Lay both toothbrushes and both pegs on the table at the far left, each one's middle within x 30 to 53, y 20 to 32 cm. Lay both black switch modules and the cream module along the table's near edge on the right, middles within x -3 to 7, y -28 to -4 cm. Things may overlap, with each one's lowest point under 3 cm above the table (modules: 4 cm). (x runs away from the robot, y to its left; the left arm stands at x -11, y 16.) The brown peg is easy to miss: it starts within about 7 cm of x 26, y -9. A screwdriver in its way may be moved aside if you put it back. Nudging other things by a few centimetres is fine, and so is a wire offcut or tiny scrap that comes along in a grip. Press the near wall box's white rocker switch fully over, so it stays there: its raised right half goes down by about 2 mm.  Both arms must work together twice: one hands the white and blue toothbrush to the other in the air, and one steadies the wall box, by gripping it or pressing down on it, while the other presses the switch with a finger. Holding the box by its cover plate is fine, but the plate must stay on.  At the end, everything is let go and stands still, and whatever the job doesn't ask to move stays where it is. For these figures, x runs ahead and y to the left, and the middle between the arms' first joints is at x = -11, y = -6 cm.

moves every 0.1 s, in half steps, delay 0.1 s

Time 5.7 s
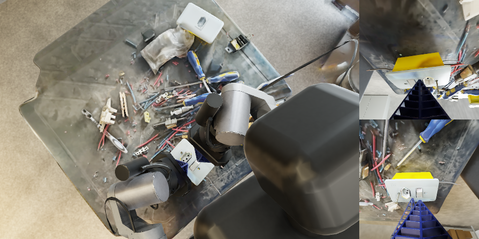C579 R510798277482597481573500432000e586743279 L501805275534590526440500580000e494741193

R495508496e505496541 L500504497
R498510499 L500504497
R496510495 L500504497
R496512495e500494530 L500502497
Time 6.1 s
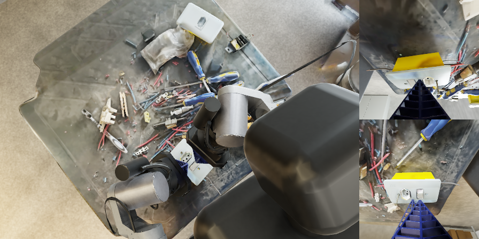C579 R509799277482596481573500432000e587742284 L501805275534590526440500580000e494741193

R497510498e502492541 L500502497
R500510503 L500504497
R498512499 L500504497
R500514497e500492530 L500504497
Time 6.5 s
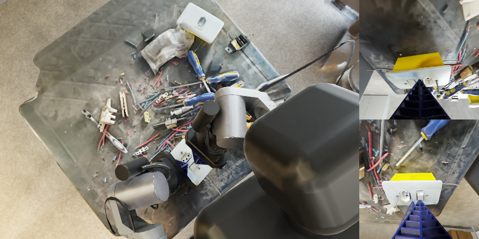C579 R508802276482596481573500432000e588741290 L501805275534590526440500580000e494741193

R501510498e501490540 L500504497
R500508503 L500504497
R500508500 L500504497
R501508498 L500504497
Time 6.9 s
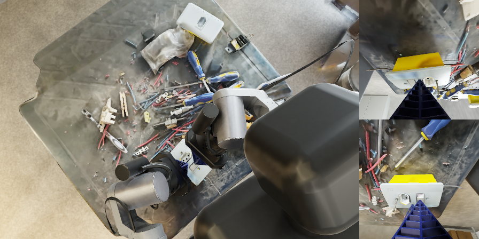C579 R508803276482597481573501432000e588740294 L501805275534590526440500580000e494741193

R501510498e497492528 L500504497
R501510498e498490530 L500504497
R502510504 L500504497
R502510501 L500504497
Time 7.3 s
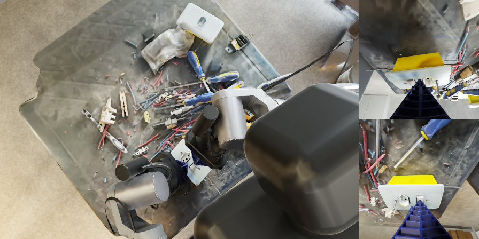C579 R508804276482596481573501432000e588739297 L501805275534590526440500580000e494741193

R502512501 L500504497
R500500500 L500504497
R500500500500500500500 L500504497
L500504497
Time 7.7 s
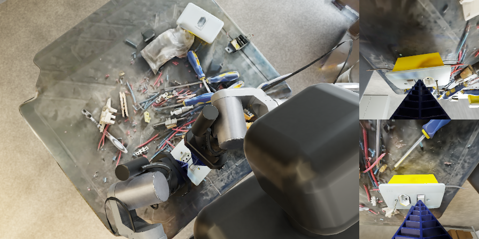C579 R507804276481596481573501432000e588739298 L501805275534590526440500580000e494741193

L500502497
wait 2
R503478502 L495480494
R504454505 L490458493
R477446542501516496522 L463448513509524511514e425490505
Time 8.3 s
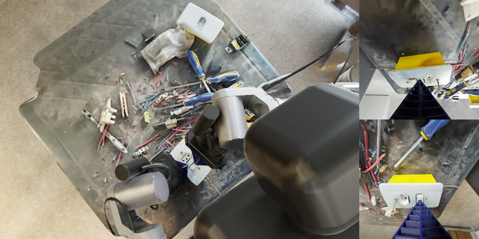C579 R508802276482596481574500432000e587738298 L501802274534591525440501580000e491740194

R454452580504534491522 L440450531517546520509e389486523
R433476605508550486540e425470542 L429470543520558524522
R429500611510558483528e413462541 L437488543518560523515
R433530602512554484516 L440498538517560525527
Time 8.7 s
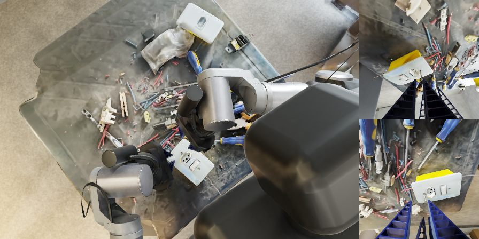C579 R498796295487599490547497412045e575734303 L488795280530593524476483596023e473737199

R440550585509548487500 L446498537517562525519
R469560546506528492500 L450500535514562525524
R487558515502512497500e480488507 L450500535514562525514
R498536499e494488518 L454500533513562522513e447468543
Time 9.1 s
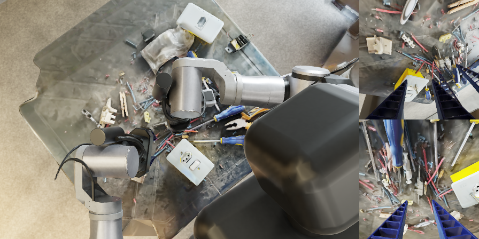C579 R489807305491600497526499403047e565730305 L478795287523595522525472593054e461733208

R502510504 L455502531511562523506e452468542
L453504530511564523500
L455502531511564523500
Re499486522 L452502532508562523500
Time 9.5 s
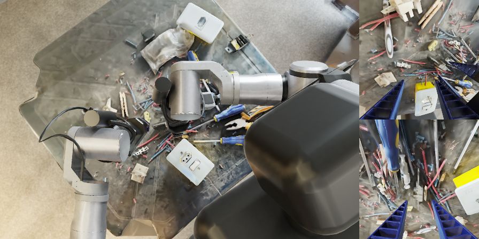C579 R490808306492600498526500403047e564729307 L468795293517596521569473567059e453727217

Re498482526 L454502533506564522500
R498498506 L450502535507564520500
L448502534507562520500
L444504536505562521500
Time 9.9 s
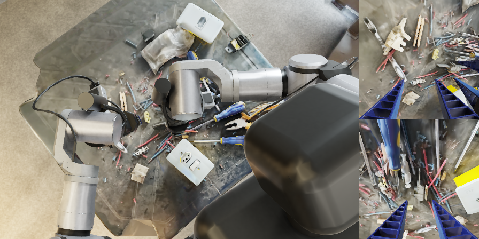C579 R489808306491600498526500404047e564727309 L458796300511597519595484526059e448721226

L445504539502564521500
Re500482524 L445520542503562520500
Re498480526 L451536543503558517500
R502500507 L471550526499536512500
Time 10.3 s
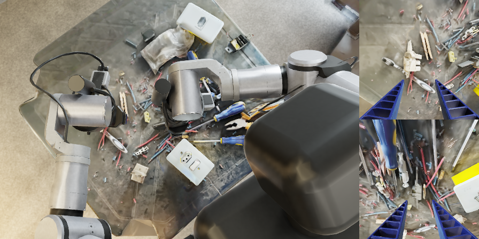C579 R489808306491600497526499403047e564726311 L448799308506598518599497484059e447717234

L493550517499516504500
L504532505499506502500
L502510501
hold
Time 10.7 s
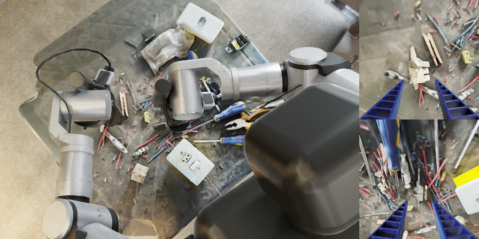C579 R489808306492600498526500403047e564725312 L445807310504599516596500472059e450718240

hold
hold
hold
hold
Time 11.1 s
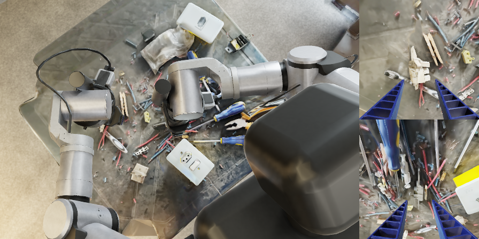C579 R489808306492600497526500403047e564725312 L445807310504599516596500472059e450718240

hold
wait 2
R500518497500504500500
R500534497500506500500
R504536495
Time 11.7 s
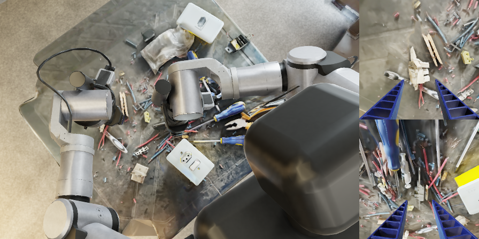C579 R489811306491600498524500403047e563725311 L446807310504599516596500472059e450718240

R502530497
R501516498500500500494
R503508500500500500494e498494506
R501502498500500500488e497494508
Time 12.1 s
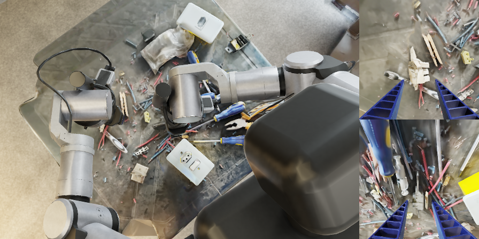C579 R489814305491600497523500403044e563726310 L446807310504599516596500472059e450718240

R500500503501500498488
R500500500501500498488
R500502500500500500488
R500500500500500500488
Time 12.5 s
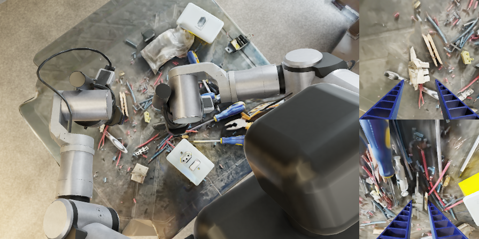C579 R489814306491600498523500403028e562725311 L446807310504599516596500472059e450718240

R500500500500500500488
R502500501500500500494
R500500500500500500494
R502488501500500500494
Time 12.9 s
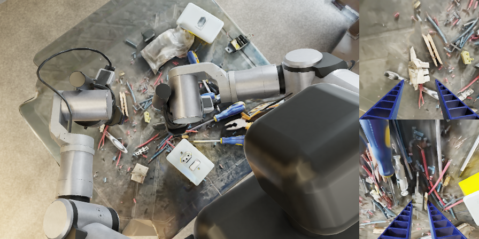C579 R489814306491600498523500403027e562725311 L446807310504599516596500472059e450718240

R502474501500500500504
R502450501
R500432503
R498432503
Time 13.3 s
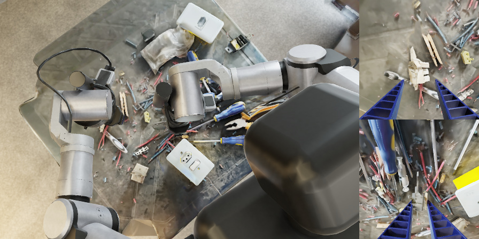C579 R490806306492600498523500403027e564724314 L446807310504599516596500472059e450718240

R498442503
R499468502
R497488500e499488512
Re499490509
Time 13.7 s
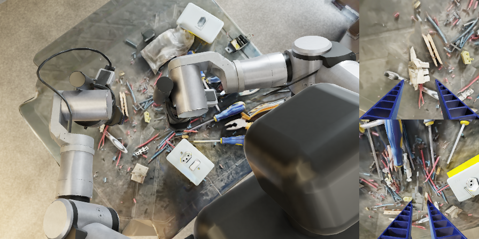C579 R490799306491600497523499403027e565722317 L446807310504599516596500472059e450718240

hold
hold
hold
R519500494501488498500
R537502490501476498500
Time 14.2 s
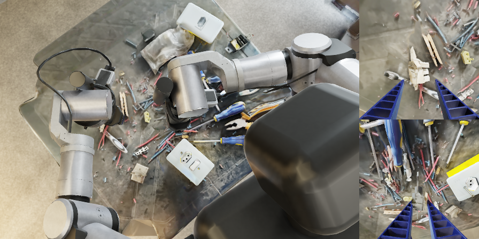C579 R491798306491600498525500403027e566721318 L446807310504599516596500472059e450718240

R557504482501456498500
R568504478502442497500
R568504478502436497500
R563504479502434497500
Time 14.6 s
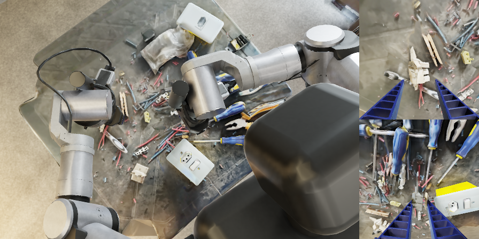C579 R504799302494600497561501421027e573720323 L446807310504599516596500472059e450718240

R559502481501434498500
R556500481500432497500
R555502483500432497500e526496509
R553502485500432500500e525498506
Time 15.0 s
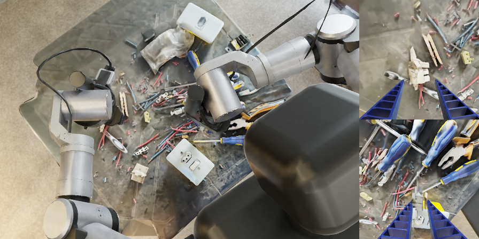C579 R515799299498600495592500461027e579717327 L446807310504599516596500472059e450718240

R556504481498434499500
R557502482498434499500
R559502481498432499500
R561502480497432498500
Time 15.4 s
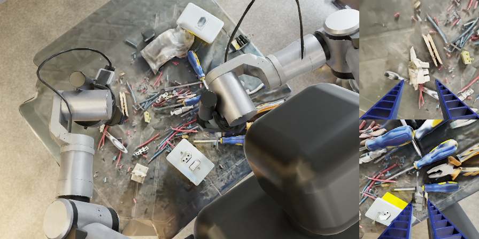C579 R527800296501600494600500509027e583715329 L446807310504599516596500472059e450718240

R565506468497432498500
R569510463496434499500e526506499
R574524440497454500500e535526483
R577538422498476499500
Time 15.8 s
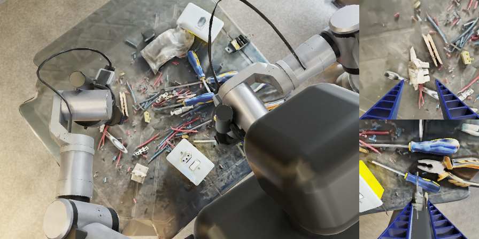C579 R540803288503600494586500550027e587716329 L446807310504599516596500472059e450718240

R556548434497488498500
R528554461
R511544488
R508532493
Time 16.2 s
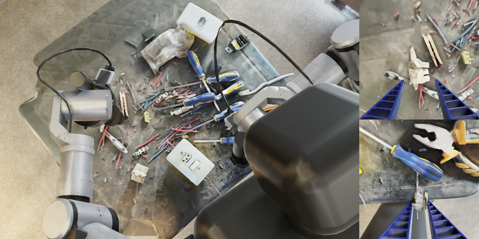C579 R548812279505600493584500555028e591721325 L446807310504599516596500472059e450718240

R502516501500500500518e505512489
R501506498500500500518e506508492
R500502500500502500512
hold
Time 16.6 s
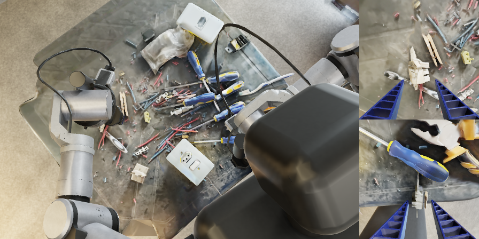C579 R548814279504600493584500555044e592722323 L446807310504599516596500472059e450718240

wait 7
R499476502
R498452506
R489440546500514500500
R483440584503530500500
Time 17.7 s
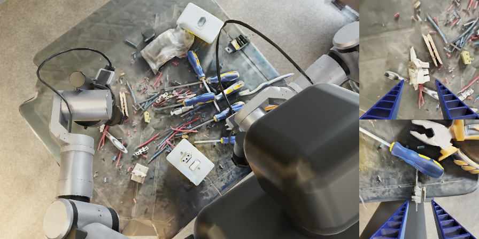C579 R548807282505600491586500551044e594719326 L446807310504599516596500472059e450718240

R478456618508548499505
R479470623506558499505e541472515
R486484631506566499505e542480506
R494494627507570498500
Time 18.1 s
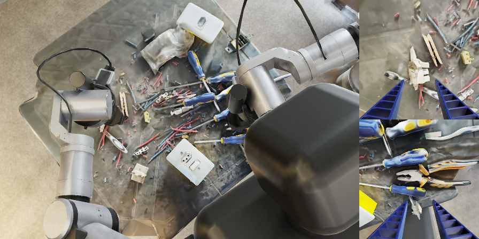C579 R544800307503600494599498513050e600712331 L446807310504599516596500472059e450718240

R493498621507570498500
R493498619506572499500
R494498620504572501500
R496498621504570501500
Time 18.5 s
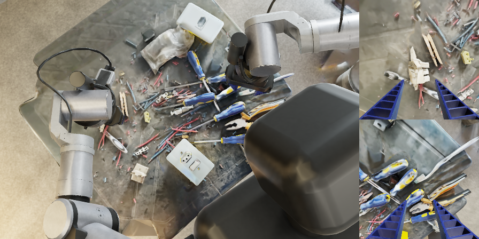C579 R542800331502600497592497462051e603710332 L446807310504599516596500472059e450718240

R497498626504568501500
R493496631504566501500e474506501
R490512622503558500500e457514498
R491528610502550501500
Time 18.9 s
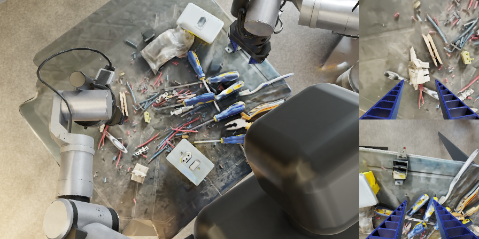C579 R541800357501600499565499424051e599710332 L446807310504599516596500472059e450718240

R497544565502528501500
R501552523500512500500
R500536497
R501512498
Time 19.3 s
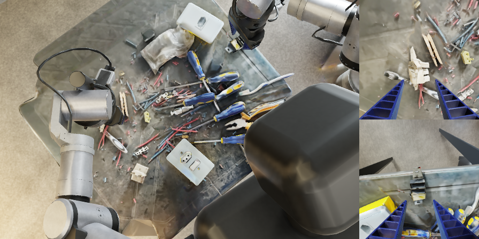C579 R541809365500600499555499416051e592712331 L446807310504599516596500472059e450718240

hold
hold
hold
R500516507502498501500
R502532514502496501500
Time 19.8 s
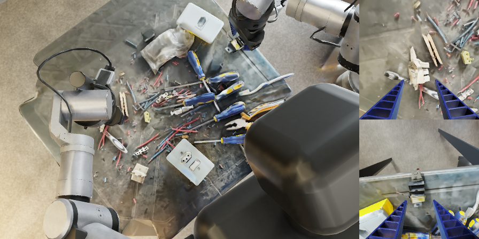C579 R541809365500600500555500416051e591713331 L446807310504599516596500472059e450718240

R506534509
R502528504
R500514500500500500494
R501504498500500500494
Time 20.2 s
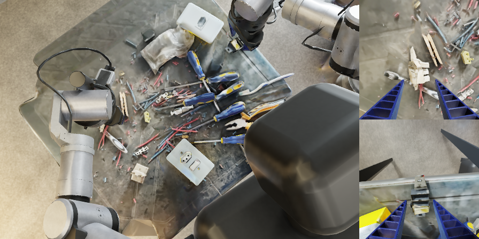C579 R541816367500600500556500417049e587715330 L446807310504599516596500472059e450718240

R500500500500500500488
R502500501500500500488
R503500500500500500488
R501500498500500500488
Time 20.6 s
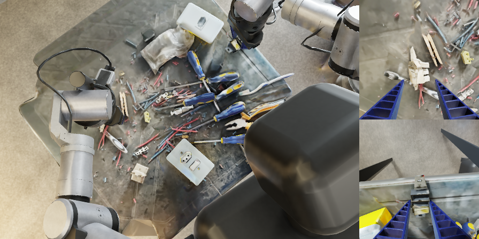C579 R541815367500600501556501417033e587715329 L446807310504599516596500472059e450718240

R501500498500500500488
R500502500500500500488
R500502500500500500494
R502500501500500500494
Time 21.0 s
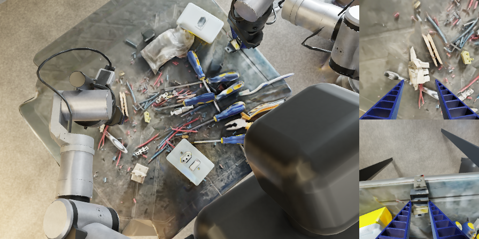C579 R541815367499600501556501417032e587715330 L446807310504599516596500472059e450718240

R502490501500500500494
R501478498500500500504
R500456500
R496442499
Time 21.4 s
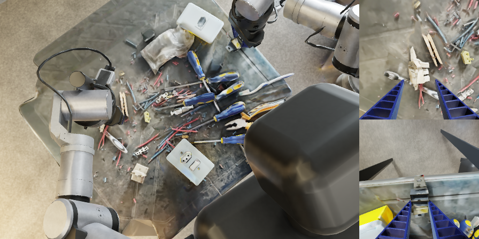C579 R541812367500600501556500417032e589714330 L446807310504599516596500472059e450718240

R494442501
R493450500
R494470501
R494488501
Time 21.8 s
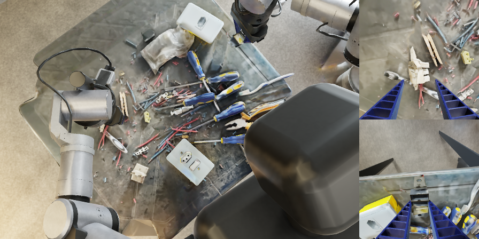C579 R542803367500600501556500417032e594710333 L446807310504599516596500472059e450718240

R497496500
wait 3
R503498480
R509498457
R521500424
